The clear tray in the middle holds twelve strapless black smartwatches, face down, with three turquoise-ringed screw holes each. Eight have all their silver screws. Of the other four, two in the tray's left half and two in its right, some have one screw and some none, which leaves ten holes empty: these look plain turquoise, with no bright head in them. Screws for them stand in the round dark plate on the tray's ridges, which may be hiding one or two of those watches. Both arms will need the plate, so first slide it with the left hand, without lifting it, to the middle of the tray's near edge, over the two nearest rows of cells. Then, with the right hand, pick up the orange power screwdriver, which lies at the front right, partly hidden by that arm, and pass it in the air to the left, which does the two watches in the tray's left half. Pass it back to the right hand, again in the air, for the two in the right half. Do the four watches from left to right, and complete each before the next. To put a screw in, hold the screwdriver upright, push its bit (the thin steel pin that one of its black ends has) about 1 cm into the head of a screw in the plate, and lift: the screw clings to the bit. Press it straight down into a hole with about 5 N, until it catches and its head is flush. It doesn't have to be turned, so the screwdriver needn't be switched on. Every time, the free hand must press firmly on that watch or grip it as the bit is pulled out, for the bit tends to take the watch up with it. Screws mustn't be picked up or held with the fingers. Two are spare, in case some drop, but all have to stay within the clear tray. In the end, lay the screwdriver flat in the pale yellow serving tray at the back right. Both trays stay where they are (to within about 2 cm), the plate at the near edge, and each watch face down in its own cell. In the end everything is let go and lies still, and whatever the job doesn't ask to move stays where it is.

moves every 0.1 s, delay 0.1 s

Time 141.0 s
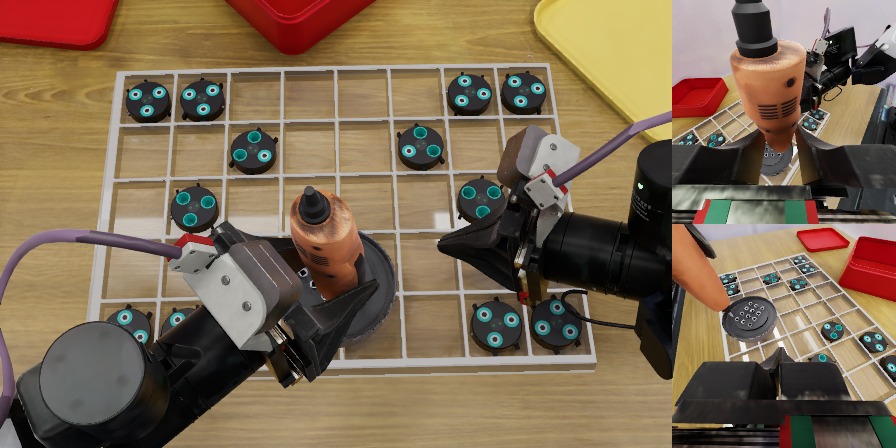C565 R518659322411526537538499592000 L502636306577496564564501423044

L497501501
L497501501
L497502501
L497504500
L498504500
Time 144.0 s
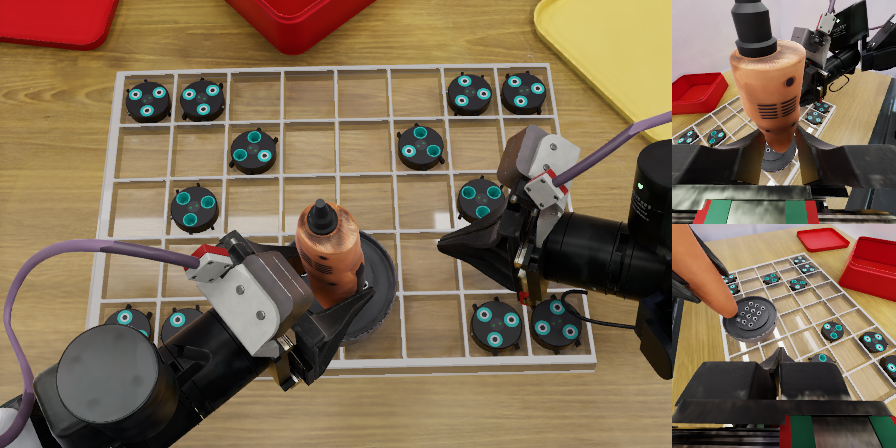C565 R518659322411526537538499592000 L501642307577500564564505424044

L497516497496500506490
L499506499497500503490
R500502500499501500500 L500500499499500501490
R501503499497501500500 L500494499500500500490
R500507498491503499500 L500489499500500498490
R499512497485505498500 L499484499501500497490
R486504503482504498500 L500478497503502495490
R475493512483503499500 L502475495504503494490
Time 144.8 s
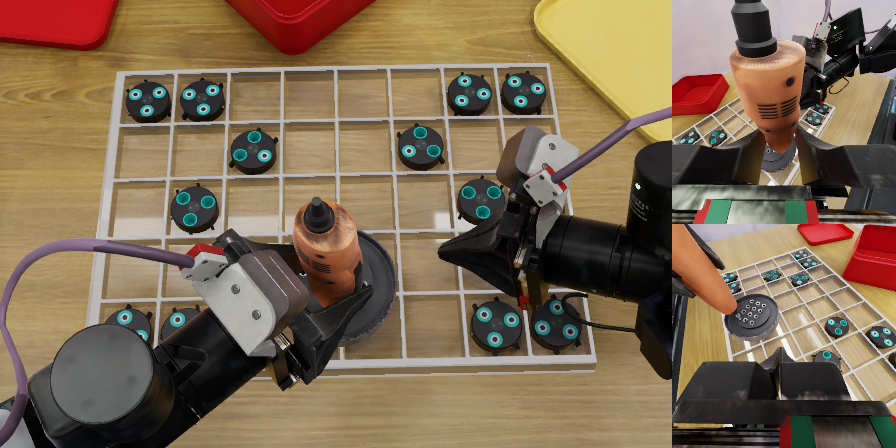C565 R518661320411529536539505592000 L501640307577499564564505424044

R466485517485502500500 L502476494504504494490
R463489518483502500500 L498476495505505495490
R464499516478502498500 L494474496506507495490
R467504515478502498500 L492477497507507495490
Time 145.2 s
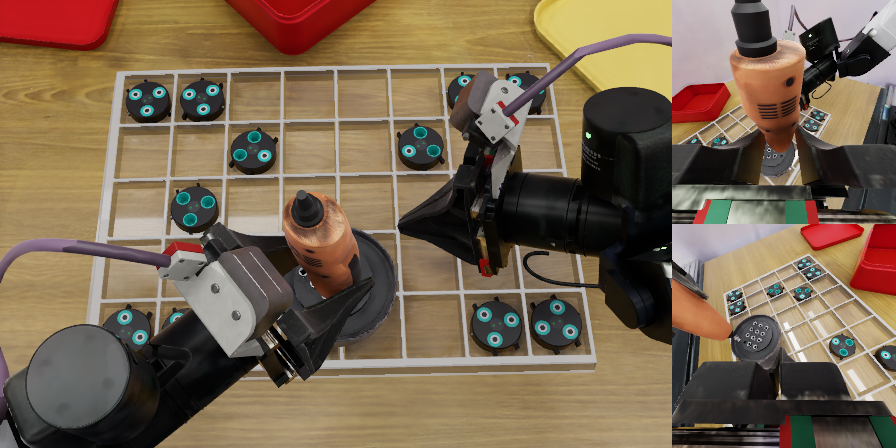C565 R508655325410531531537517591000 L500633306578492563563504422044

R467504516478503498500 L482484504507505498490
R468504515478503498500 L475492510507504500490
R466504515478503498500 L469494515507503500490
R465503517480502498500 L467493517507501500490
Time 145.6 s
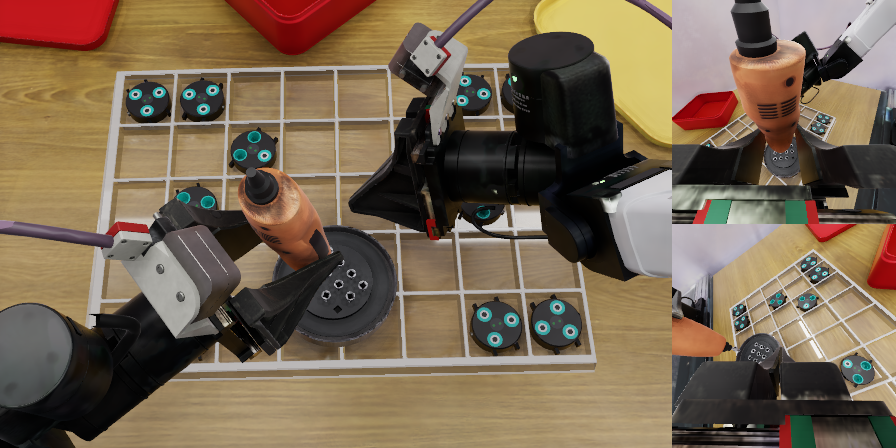C565 R496655332410536523536536586000 L491630312577487563564507423044

R466505517482502498500 L470493515507502500490
R466505517484502499500 L471493514507502500490
R474506513487502499500 L478493509506503500490
R472510514489502499500 L480501510503502501490
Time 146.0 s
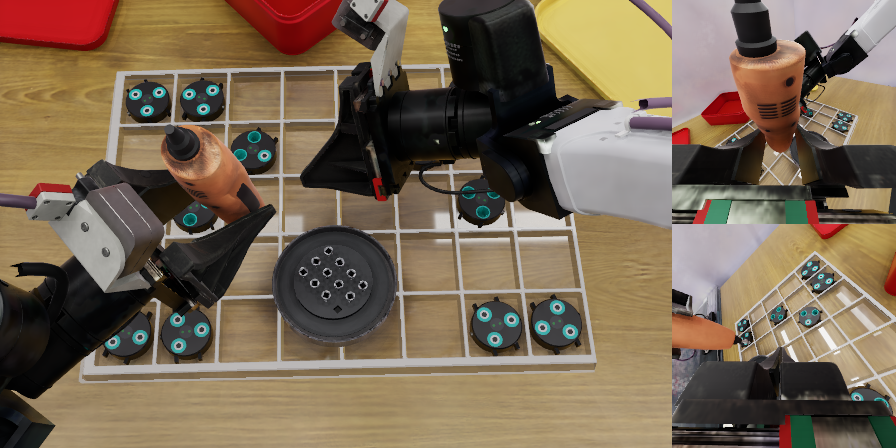C565 R487655337409538518536547581000 L481630320574484566567511427044

R468512517490501499500 L481510512499502502490
R464513519492500499500 L479516514497501502490
R472511513494500499500 L481519514495501502490
R484508506496501499500 L487516510495502500490
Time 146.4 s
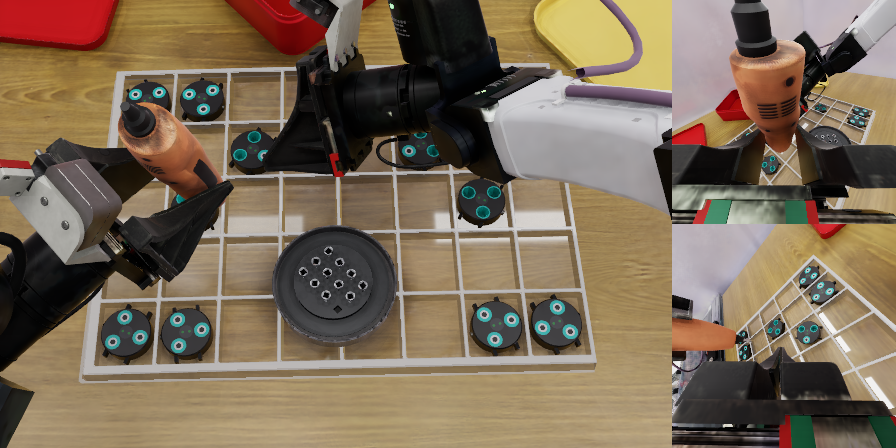C565 R478658343409539514535554577000 L472633326572487568569513429044

R492504503 L492511507495503499490
R493501505 L495507506496503499490
R493501506 L497503506496502498490
R494502505 L498501506497502498490
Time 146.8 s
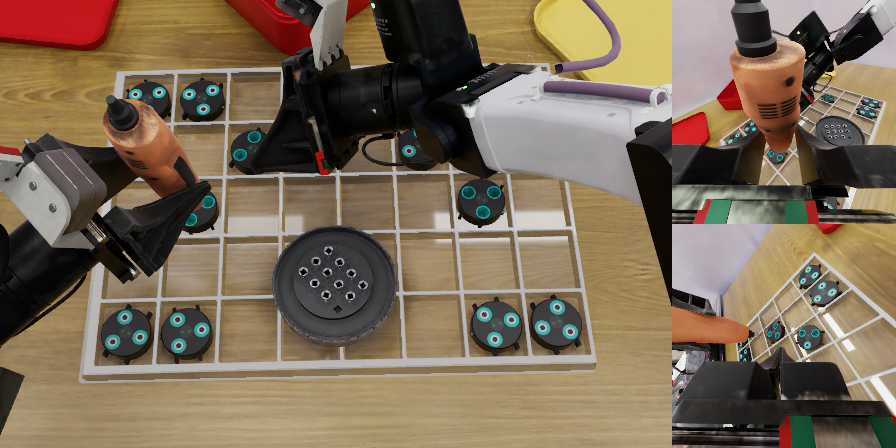C565 R476659343409540513535556575000 L468639329572492569570511429044

R495502504 L498500507497501498490
R495502503 L498499509498500498490
R495502503 L498499510
R495502503 L498499510498500498490
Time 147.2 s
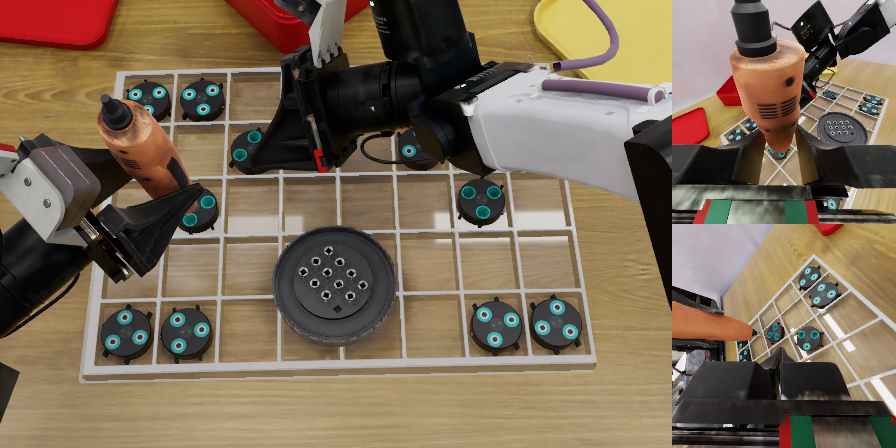C565 R476659344409539513535556575000 L466641329572494570570510429044

R496502503 L498498510
R498502502 L500494508
L502493507
L503493505
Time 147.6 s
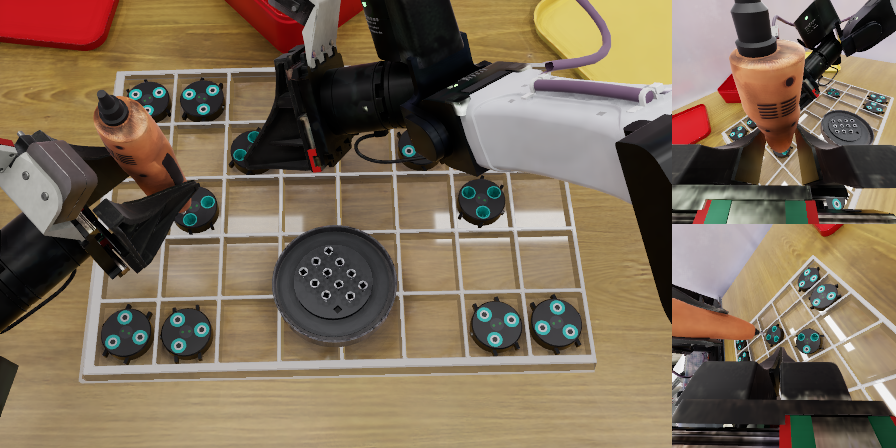C565 R475660344409540514536556575000 L465643331571495570570509430044

L503493505
L503493506
L503493506
L502494505
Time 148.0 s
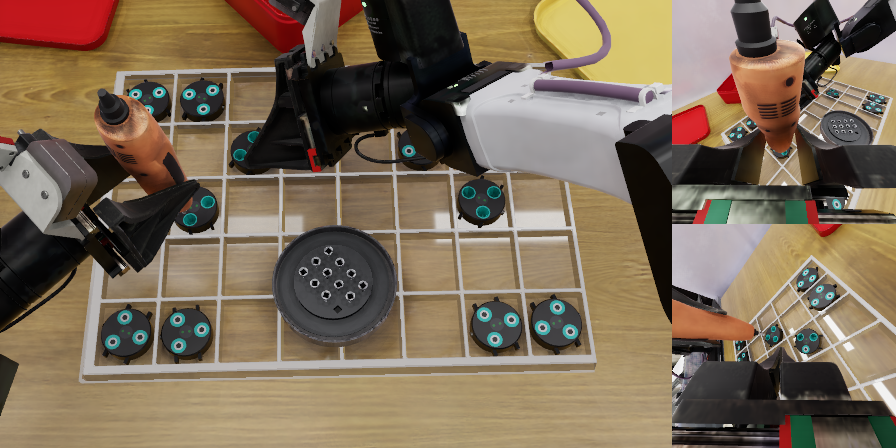C565 R475660344410540514536555575000 L465642331571495570570509429044

L501498502
hold
L500502500
L500502500
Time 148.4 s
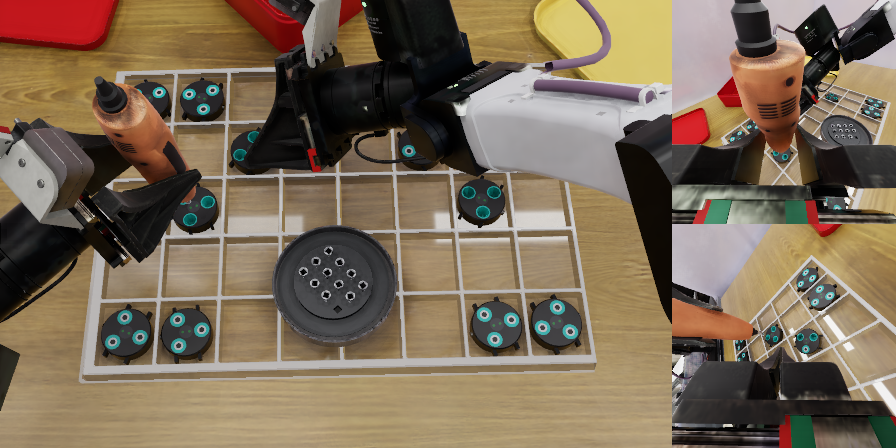C565 R475660344410540514536555575000 L465640332572493569570508429044

hold
L500502500
hold
hold
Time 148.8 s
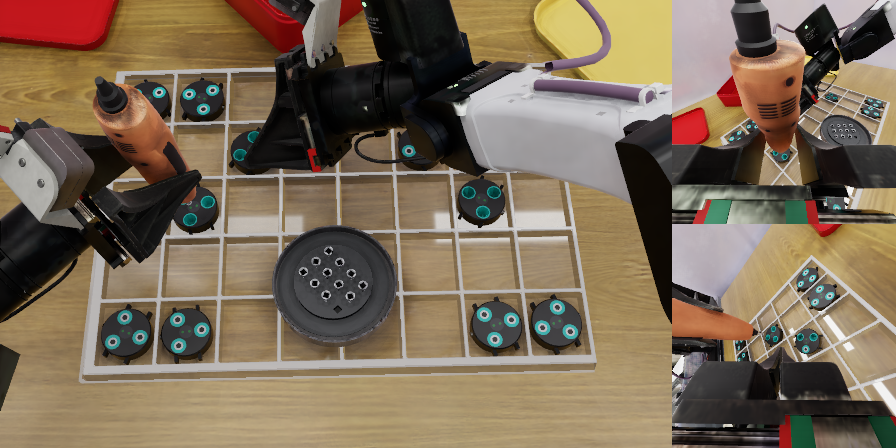C565 R475660344410540514536555575000 L466641332572494569570507429044

hold
hold
hold
hold
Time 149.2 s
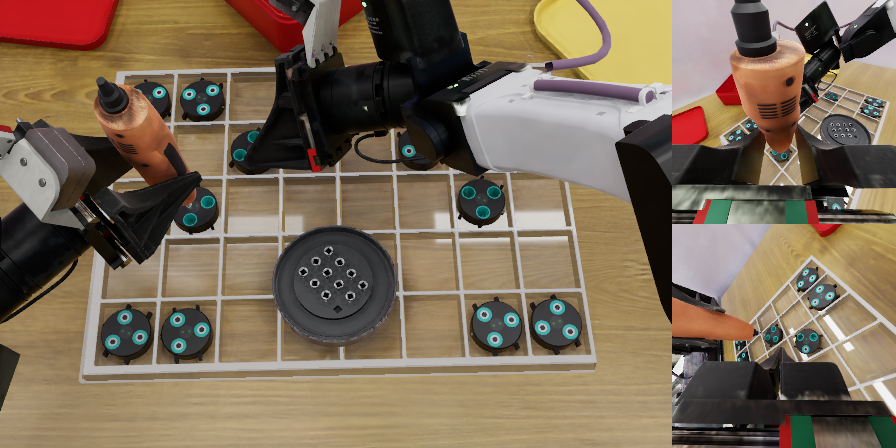C565 R475660344410540514536555575000 L465641332572494569570507429044

hold
R489500499499501500500
R478500498499502500500 L500499499
R467501493500501500500
R460502486 L499499498
R468503485501500500500 L499499498
R478504488
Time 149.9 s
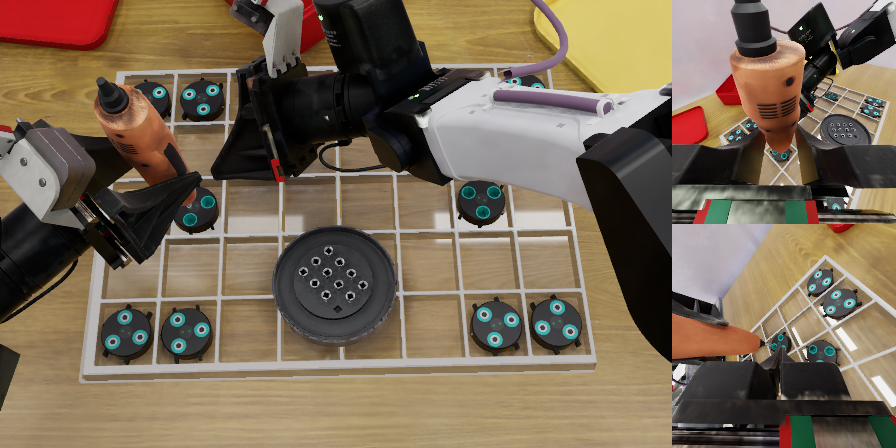C565 R466661341410541512535556575000 L465641332572494569570507429044

R489501497
R496499504502503502500 L499500499500499500490
R499500505502502501500 L499502499499499500490
R499501504 L499505499498499500490
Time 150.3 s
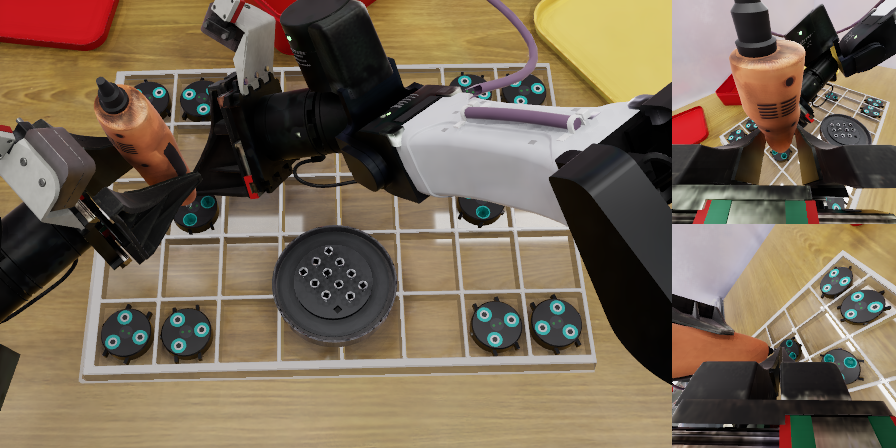C565 R461662338410541512535556575000 L465641332572494569570507429044

R500502503 L500511499496500500490
R500502503 L500516499494500501490
R500506502500501500500 L500520499492500501490
R501510501 L500523499491500501490
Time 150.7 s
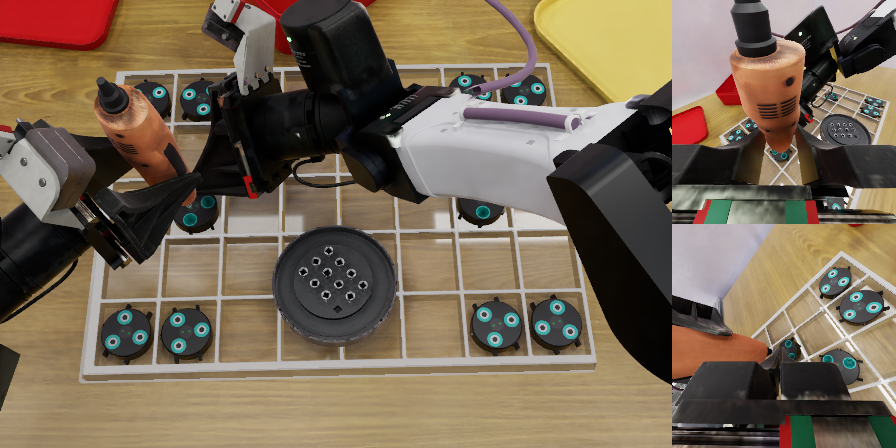C565 R461662339410541512535556575000 L465642332572495570570506429044

R502516500498501498500 L500525499491500501490
R503519499497501497500 L500526499491500501490
R505522497496501496500 L500527497490500501490
R507525495495501495500 L499526496490500501490
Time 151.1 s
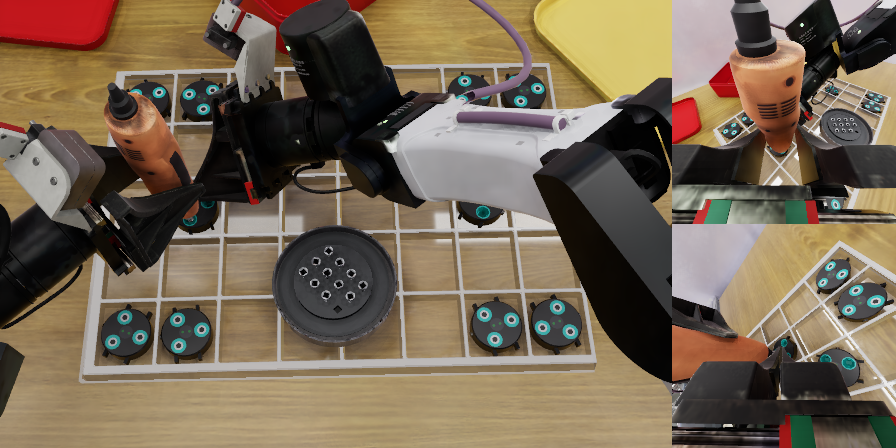C565 R461666338410542512537557574000 L465647332572500570570503428044

R510530492494501493500 L499526493489500501490
R514538489492501491500 L498530490487500502490
R516546486491501489500 L497535488485499502490
R519552483489501488500 L497540485483499503490
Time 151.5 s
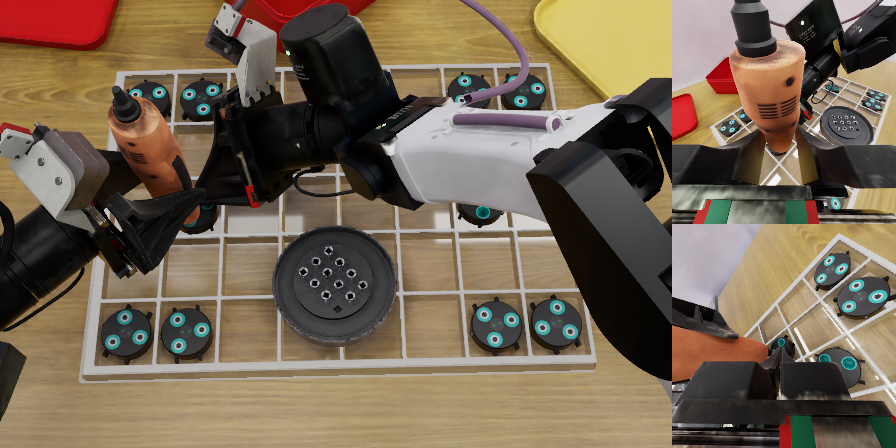C565 R461667338410543512537557573000 L465648332572501570570502428044

R519552483489501488500 L497543484482499503490
R520552483489502487500 L497545482481500503490
R521552483489502486500 L497543482482500503490
R521552483489502486500 L497540483483500502490
